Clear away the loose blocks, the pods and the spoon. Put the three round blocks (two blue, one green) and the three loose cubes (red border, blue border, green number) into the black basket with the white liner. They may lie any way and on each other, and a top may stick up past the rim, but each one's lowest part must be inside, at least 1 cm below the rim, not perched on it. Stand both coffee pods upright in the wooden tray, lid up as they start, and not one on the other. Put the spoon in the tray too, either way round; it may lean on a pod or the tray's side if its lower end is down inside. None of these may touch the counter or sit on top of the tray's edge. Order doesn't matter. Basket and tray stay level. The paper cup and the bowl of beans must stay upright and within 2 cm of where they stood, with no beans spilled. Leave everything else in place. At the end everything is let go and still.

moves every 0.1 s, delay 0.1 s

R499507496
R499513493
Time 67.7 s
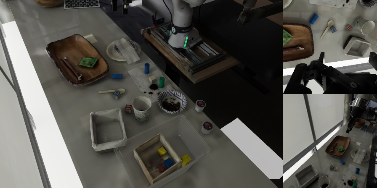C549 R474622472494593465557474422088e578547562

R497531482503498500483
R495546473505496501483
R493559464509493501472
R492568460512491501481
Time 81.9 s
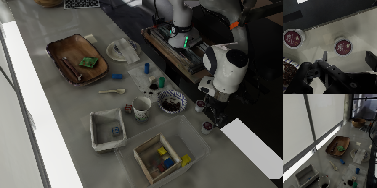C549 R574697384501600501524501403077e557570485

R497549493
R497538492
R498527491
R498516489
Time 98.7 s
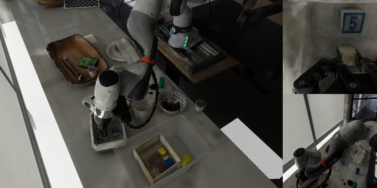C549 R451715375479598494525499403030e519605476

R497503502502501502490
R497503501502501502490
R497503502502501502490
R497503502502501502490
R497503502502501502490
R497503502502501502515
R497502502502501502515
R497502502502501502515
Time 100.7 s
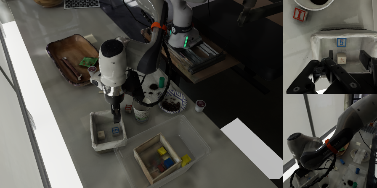C549 R471686384497600499521500402057e525580486

R528513594505501483500
R521534573504500486500
R515546553502500489500
R511540531500500493500
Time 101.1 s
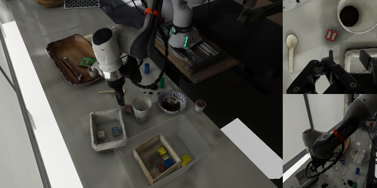C549 R476691407513599505519502402057e524570496

R508531517499500496500
R507515508
R506504504
R506497503
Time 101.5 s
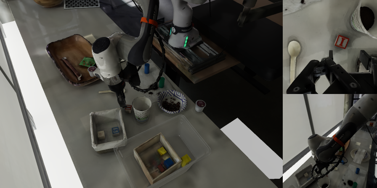C549 R477701412517598506519503402057e521572495

R505495503
R505495504
R504495504
R504496505
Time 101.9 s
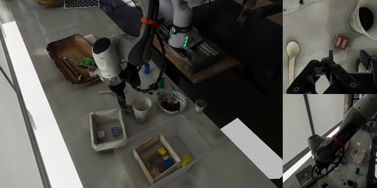C549 R477701412517598505519502402057e521573495

R504496506
R503496505
R502497504
R501498502
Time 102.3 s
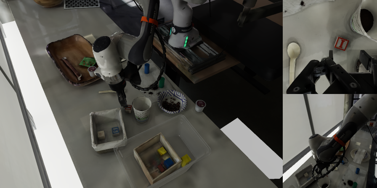C549 R478701412518598504519501402057e521572496

hold
hold
hold
hold
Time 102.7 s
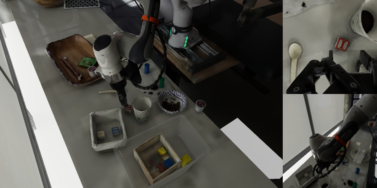C549 R478700413518598504519501402057e522571496

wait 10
R501508499
R502516498
R505530498
R507541498
R508543499
R509541499
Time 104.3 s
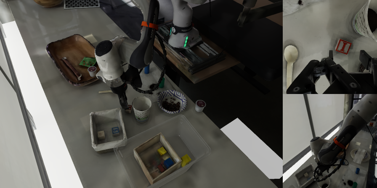C549 R479708413518598504519501402057e520574494

R507529499
R505519499
R503509498
R502503498
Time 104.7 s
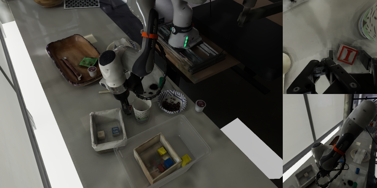C549 R481718414518598504519501402057e519579491

R502501498
R502500498
R502500498500499500460
R502501498500499500460
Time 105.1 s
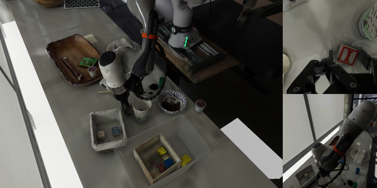C549 R481718413518598504519501402056e518579491

R502501498500499500460
R502501498500499500460
R501501499500499500464
R500501499501500500468
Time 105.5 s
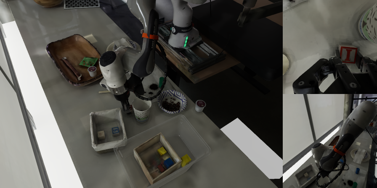C549 R481718413518598504520500402031e519579491

R499501500501500500471
R499501500501500500471
R499501501501500500471
hold
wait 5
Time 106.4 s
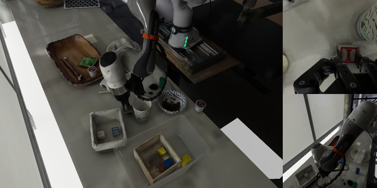C549 R482718413518598504520501402030e519579491

hold
hold
R498491501
R496480500
R493459498500500501490
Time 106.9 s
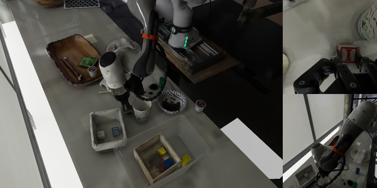C549 R481718413518598505520501402030e519579491

R492438496499500503490
R491418492498499505490
R491407491498499508490
R491414482498499509490
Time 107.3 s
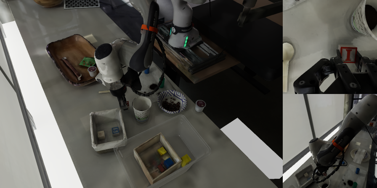C549 R477704410516599504520500402030e521575493

R490426476499499511490
R477450461499499512490
R464470449500499514490
R454495442500499514490
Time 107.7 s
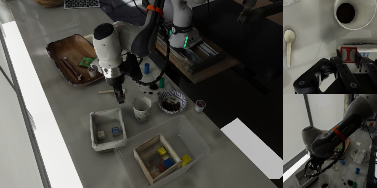C549 R474685403509600501522499402030e526568496

R449515438500499514490
R457539443499499514490
R466554449498499513490
R476558460498500511490
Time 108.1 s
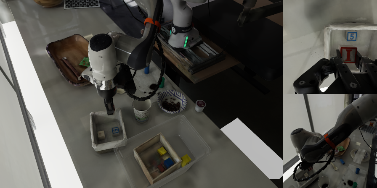C549 R463688386495600501524502403030e524582486

R482556469497500509490
R483544478497500507490
R483533485497501505490
R484519489498501504490
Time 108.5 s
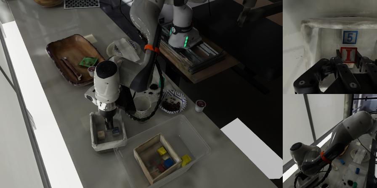C549 R460705380490600500525503403030e522596478

R486509491498501503490
R493504491497501502490
R499502492497501500490
R499499492
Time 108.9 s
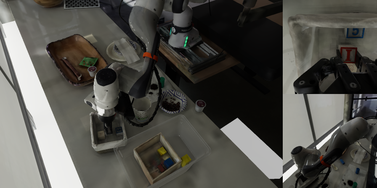C549 R458713379489599501525503403030e521602476

R499496492
R498494491497501500490
R498494492497501500490
R499494492497501500490
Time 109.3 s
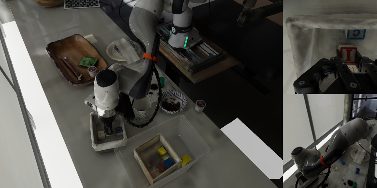C549 R459714379489599501525504403030e521603476

R499494493
R499495494
R498496496
R497498499
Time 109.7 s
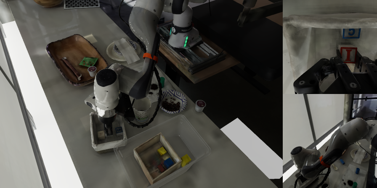C549 R459713377490599499524502403030e521603476

R497499500
hold
hold
hold
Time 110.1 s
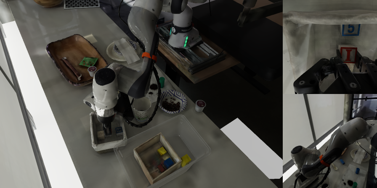C549 R458712377490599498524501403030e520603477

hold
hold
hold
R501500501500500501515
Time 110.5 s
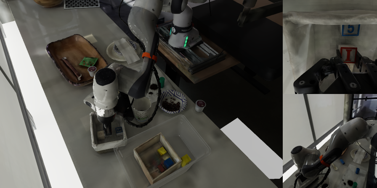C549 R458712377489599498524501403030e520603477

R501500501500500501515
R501499501500500500515
R502499502501500500508
R503491503
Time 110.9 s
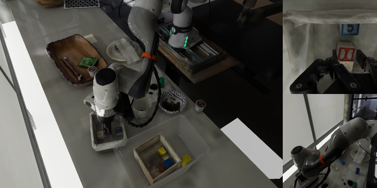C549 R458712377489599498524501403044e520603477

R504484503
R511462506
R517442510
R534429519502500498512
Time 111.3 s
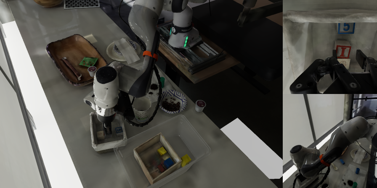C549 R459708375488599497524500403044e521600477

R548425529503500497512
R567439539504500496525
R580454547504501496516
R589474553504501495521
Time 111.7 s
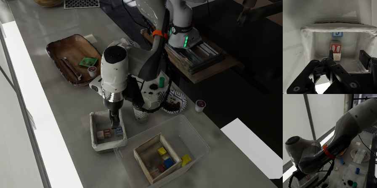C549 R470688377489599496525499403060e528584482

R591487555503501496513
R590495554502500496505
R588498553501500496500
R586501551501500497500
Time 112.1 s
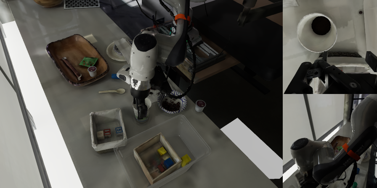C549 R493684386493600499524501403078e537569490

R585502549501501497500
R584505546500501497500
R582508544500501497500
R581510542500501497500
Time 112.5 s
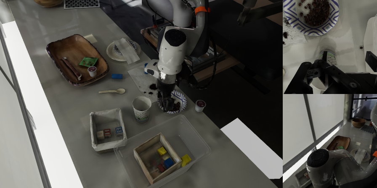C549 R524687398496600501525502403078e546560498

R580512539500501497500
R579512536500501497500
R579513533500501497500
R569510528
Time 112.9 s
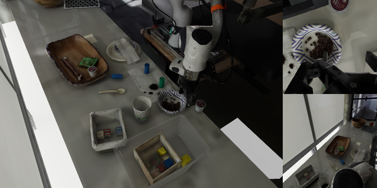C549 R550693408499600502526502403078e553556502

R561509524
R542504518
R528502513
R512498508
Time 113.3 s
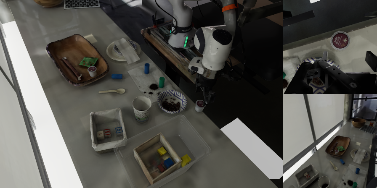C549 R569697414501600502526502403078e557555502

R503496505
R498495503
R497495503
R497495503
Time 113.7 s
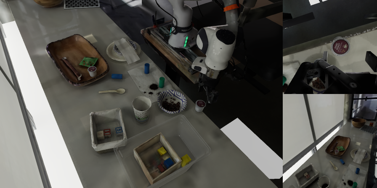C549 R572697414501600502525502403078e558555503

R497496503
R498497502
R498499502
hold
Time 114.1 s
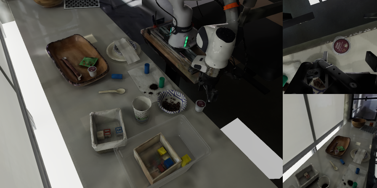C549 R571696415500600501525501403078e558555504

hold
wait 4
R500508498
R500515498
R501531497
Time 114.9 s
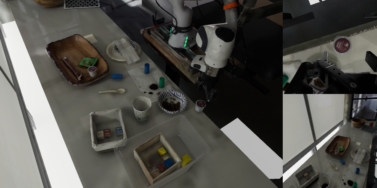C549 R571696416500600501524501403078e558555503

R501545497
R501549497
R502547497
R502536495
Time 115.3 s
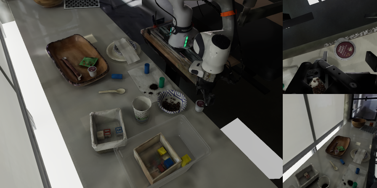C549 R571706416501600501524501403078e558558498

R503525493
R502515491
R502509491
R502507491
